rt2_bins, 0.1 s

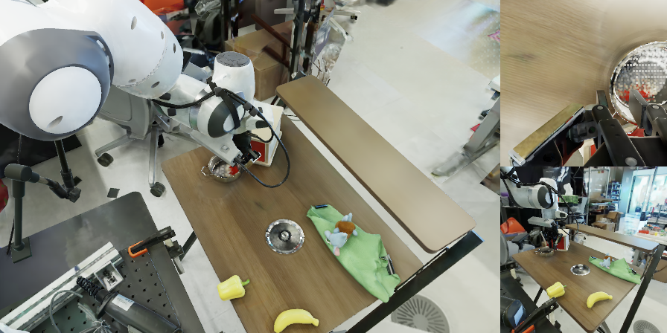R 594 265 58, 0 0 -100, -36 93 0, 29. Camera 336 -286 807, 30 55 -78, 88 -47 0

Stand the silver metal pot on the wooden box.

0 127 127 126 128 128 128 169
